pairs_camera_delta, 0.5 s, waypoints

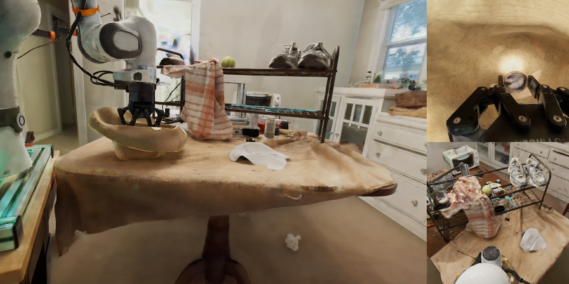R -232 -15 751, -8 97 22, 91 -2 41, 43. Camera 238, 6 -97 -23

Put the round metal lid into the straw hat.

position x=+5 y=+21 z=+3 rotation rx=+0.7 ry=-0.2 rz=-0.8 grip=-40
